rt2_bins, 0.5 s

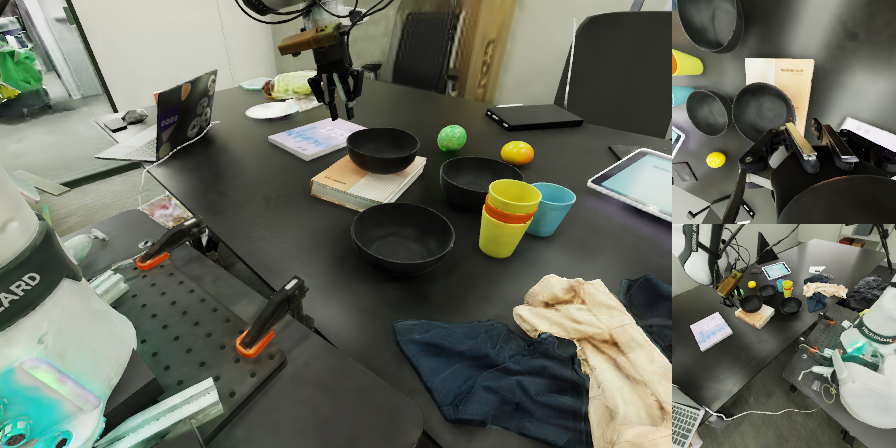R 643 194 159, 2 -22 -98, -17 96 -22, 40. Camera 49 -309 407, 60 54 -59, 65 -76 -3

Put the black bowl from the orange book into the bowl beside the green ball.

0 128 127 123 128 128 128 139
